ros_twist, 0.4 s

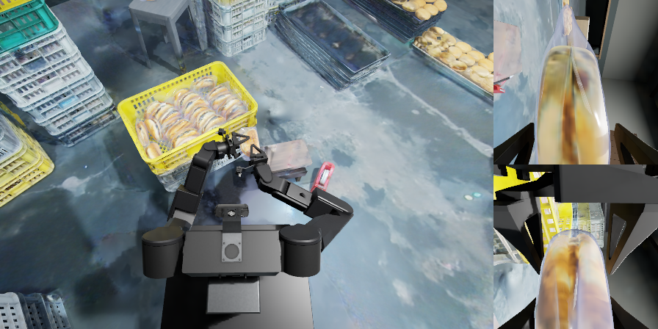R 459 -74 467, 95 30 -6, 9 -10 99, 43. L 493 -48 467, 31 -94 -13, 10 -10 99, 71. Camera -126 -44 1445, 46 0 -89, -1 -100 0

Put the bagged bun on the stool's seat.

right_twist: {linear: {x: 0.036, y: -0.094, z: -0.016}, angular: {x: -0.01, y: 0.01, z: -0.01}}
right_gripper: {position: 0.041}
left_twist: {linear: {x: -0.027, y: 0.111, z: 0.026}, angular: {x: 0.02, y: -0.01, z: 0.01}}
left_gripper: {position: 0.071}
